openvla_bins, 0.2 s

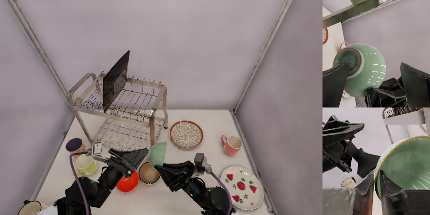R -6 205 569, -73 -67 11, 42 -32 85, 6. L -75 159 569, 48 -70 53, 24 -48 -85, 77. Camera 877, 0 -69 -72

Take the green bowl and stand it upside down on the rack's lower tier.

127 129 130 126 130 126 0 128 128 128 128 128 128 230
